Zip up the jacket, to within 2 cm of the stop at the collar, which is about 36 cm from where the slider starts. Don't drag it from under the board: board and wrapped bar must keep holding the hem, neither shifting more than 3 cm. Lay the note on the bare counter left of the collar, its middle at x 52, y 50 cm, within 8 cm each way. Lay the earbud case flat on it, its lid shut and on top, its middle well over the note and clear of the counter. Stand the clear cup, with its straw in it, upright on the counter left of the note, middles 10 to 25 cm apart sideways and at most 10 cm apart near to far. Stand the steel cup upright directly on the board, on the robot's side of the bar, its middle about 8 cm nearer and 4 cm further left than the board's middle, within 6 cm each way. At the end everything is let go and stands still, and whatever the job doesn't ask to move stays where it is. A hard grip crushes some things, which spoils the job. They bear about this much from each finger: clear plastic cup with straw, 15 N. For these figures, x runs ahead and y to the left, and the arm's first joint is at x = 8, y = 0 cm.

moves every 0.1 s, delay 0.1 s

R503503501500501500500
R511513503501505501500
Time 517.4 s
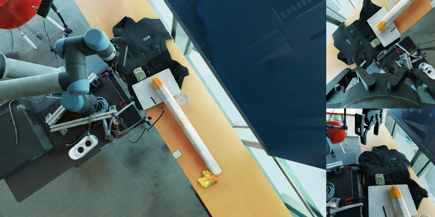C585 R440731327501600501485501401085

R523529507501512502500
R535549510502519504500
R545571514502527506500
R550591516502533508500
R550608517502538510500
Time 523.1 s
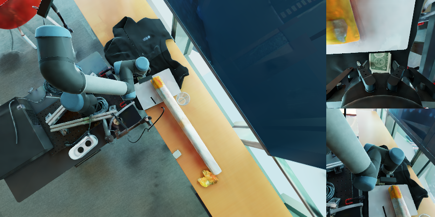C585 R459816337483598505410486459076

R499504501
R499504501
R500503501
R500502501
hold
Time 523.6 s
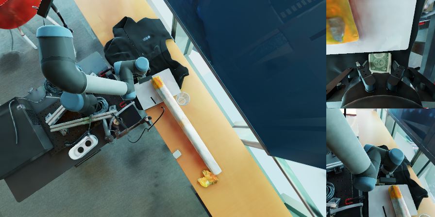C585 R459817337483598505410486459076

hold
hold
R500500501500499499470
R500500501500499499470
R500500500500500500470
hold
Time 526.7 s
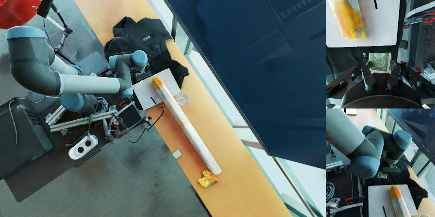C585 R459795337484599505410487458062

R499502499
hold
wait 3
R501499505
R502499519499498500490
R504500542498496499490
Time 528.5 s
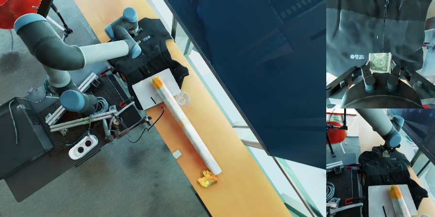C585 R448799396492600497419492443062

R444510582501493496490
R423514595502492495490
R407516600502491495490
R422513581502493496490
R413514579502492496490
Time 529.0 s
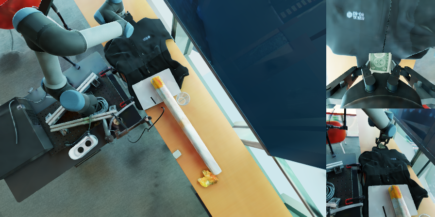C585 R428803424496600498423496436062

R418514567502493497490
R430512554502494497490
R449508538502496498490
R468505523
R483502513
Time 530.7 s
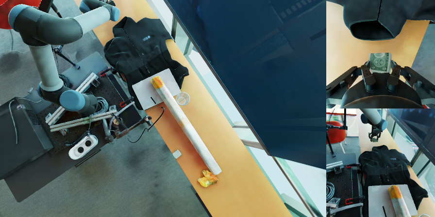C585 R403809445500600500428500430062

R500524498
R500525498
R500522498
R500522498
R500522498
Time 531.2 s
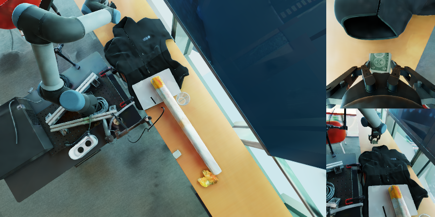C585 R403815446500600501428501430062

R500521498
R500519498
R500517498
R500513497
R500510497
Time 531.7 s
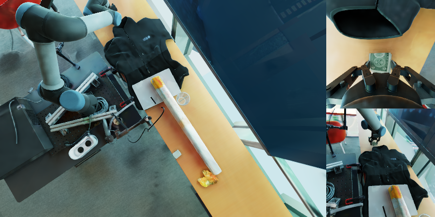C585 R403821446500600501428501430062

R499506497499500500517
R500504498499500500517
R500503498499500500517
R500502498499500500517
R499501498500500500510
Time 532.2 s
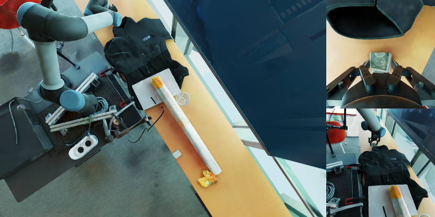C585 R403822445500600500428500430073

hold
hold
hold
hold
hold
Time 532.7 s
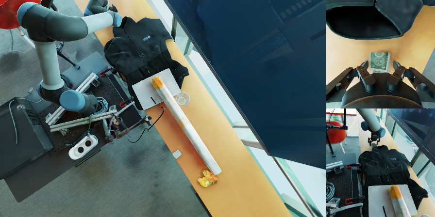C585 R402823445500600500428500430078

R500498501
R500498501
R500488501
R501478501
R500457501500500500481
R500439501500500501481
R502435498500500500460
R504436496500500500460
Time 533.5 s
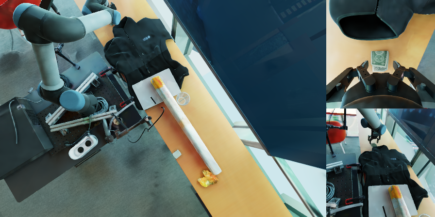C585 R402814445500600500428500430071

R506441493500500500465
R508445491500500500471
R507459493500500500484
R506472495500500500492
R504484497
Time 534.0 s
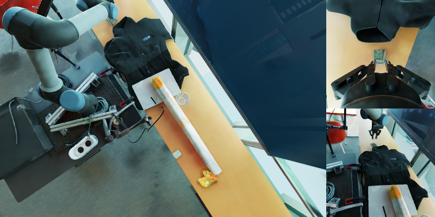C585 R403798443500600500428500430030

R503491499
R503495500
R502497500
R502499500
hold
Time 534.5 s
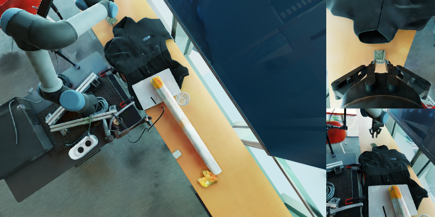C585 R404794442500600500428500430030

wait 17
R508501496
R530503483500502500500
R562506462500503500500
R597509435500506500500
R586506442500505500500
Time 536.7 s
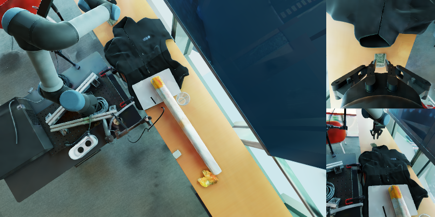C585 R410796438500600500428500431030

R605508418500506500500
R579504436500505500500
R594507409501506500500
R572504428501505499500
R584507399501506499500
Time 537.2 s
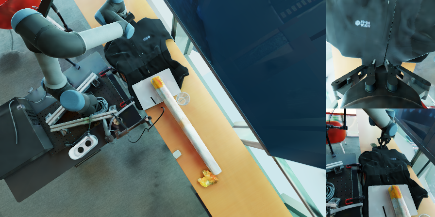C585 R438799417499600499424499435030

R563505421501505499500
R571508394501506499500
R570510373500507499500
R556507394500506499500
R550508384500507499500
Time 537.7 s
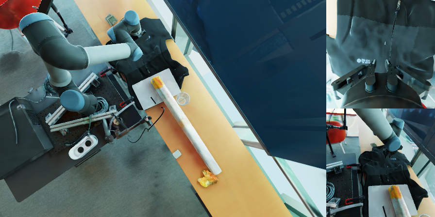C585 R460803387499600500420499440030

R539508386500507499500
R531507392500506499500
R522505412501505499500
R514502439501504499500
R508500464
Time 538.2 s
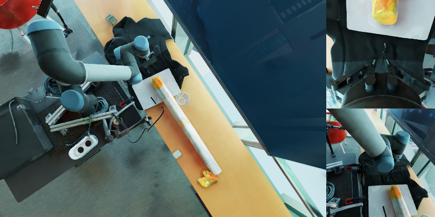C585 R471806355499600500416499446030

R505499481
R503498491
R503497495
R503497497
R502497499
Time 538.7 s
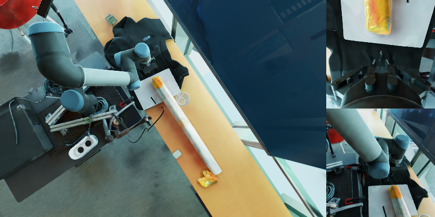C585 R472806349500600500415500447030

R502498500
hold
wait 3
R500504500
R499508500
R499511500
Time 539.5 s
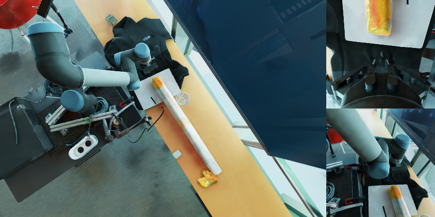C585 R473806348500600500415501447030

R498514500
R498515499
R498515499
R497514499
R497513499
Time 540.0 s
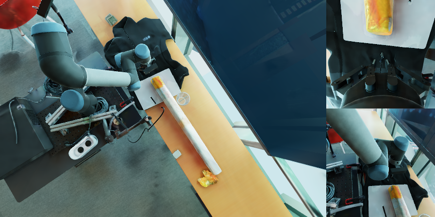C585 R473809348501600501415501447030

R497512499
R497511499
R497510499
R498509499
R498509499
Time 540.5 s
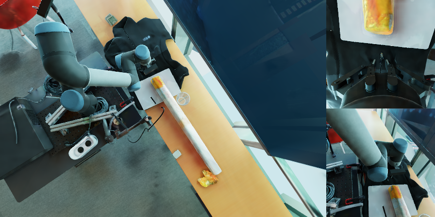C585 R473811348501600501415501447030

R498508499
R498508499
R498508499
R498508499
R498508499
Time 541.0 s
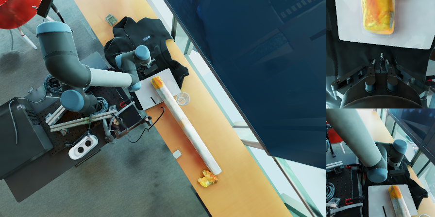C585 R473813348501600501415501447030

R498507499
R498507499
R498506499
R497506499
R497507499
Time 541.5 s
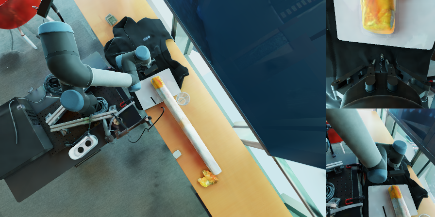C585 R473814348501600501415501447030

R497507499
R498507499
R498506499
R498505499
R498504499499500501470
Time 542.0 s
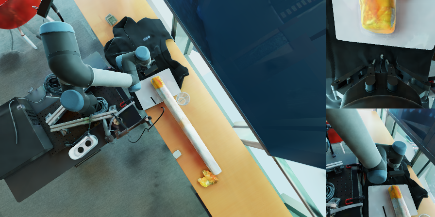C585 R473815348501600501415501447030

R498504499499500501470
R498503499499500501470
R498502500
R499501500500500501484
R499501500500500500485
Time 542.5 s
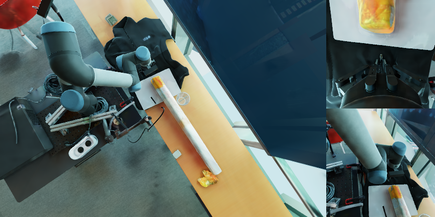C585 R472816348500600500415500447015

R499500500500499500485
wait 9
R498497504
R496495508
R494494512
R491495516
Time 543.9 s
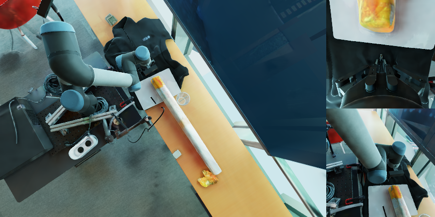C585 R471816349500600500416500446015

R490496519
R490496519
R490497520
R490497520
R490498521
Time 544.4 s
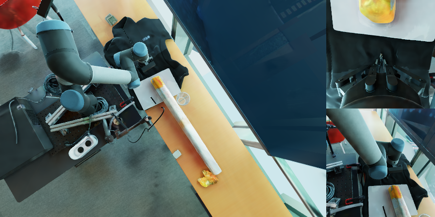C585 R468815354500600500416500446015

R490498521
R490498521
R489498522
R489499522
R491499518
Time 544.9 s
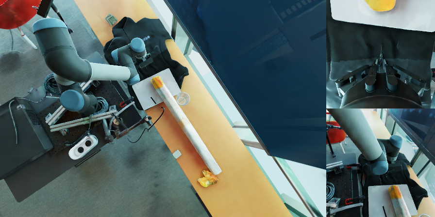C585 R465814360500600500416500446015

R492499518
R491500519
R491500520
R490500521
R490500522
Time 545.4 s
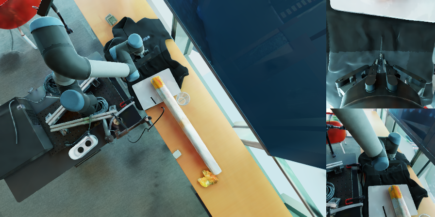C585 R461814366500600500416500446015

R490500522
R489500522
R492500519
R492499519
R492499519
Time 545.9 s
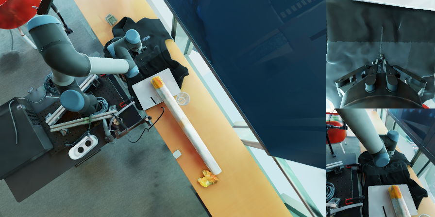C585 R458814372500600500416500446015

R491499520
R490500521
R490500522
R490500522
R490500523
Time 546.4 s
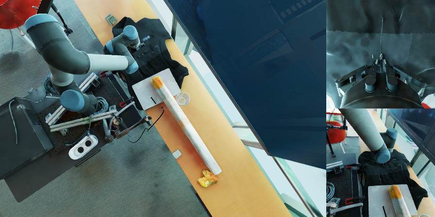C585 R454813377500600500416500446015

R492500519
R492500519
R492500519
R491499521
R490499522
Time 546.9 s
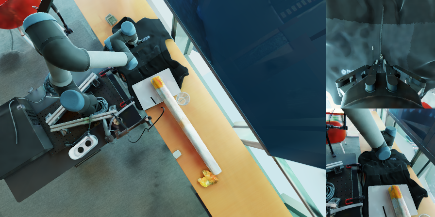C585 R451813383500600500416500446015

R490499523
R490499523
R490500523
R492500519
R492500519
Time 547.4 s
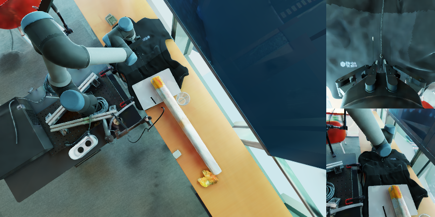C585 R447813389500600500416500446015

R492500519
R491500520
R490500522
R490500522
R490500523
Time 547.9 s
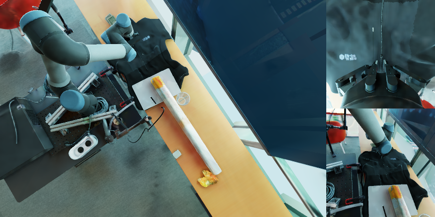C585 R444813395500600500416500446015

R490500523
R492500519
R492500519
R492500519
R491500521
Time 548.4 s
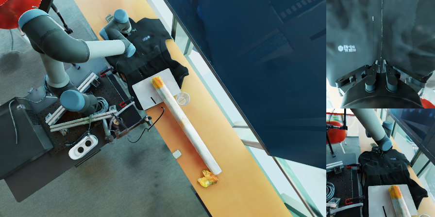C585 R441812401500600500416500446015

R490500522
R490500523
R489500523
R489500523
R492500519
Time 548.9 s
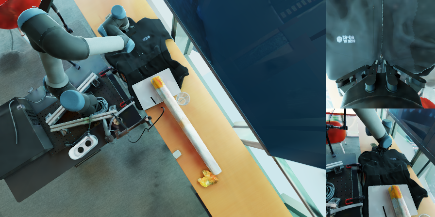C585 R437812407500600500416500446015

R492500519
R492500519
R491500520
R490500521
R489500522
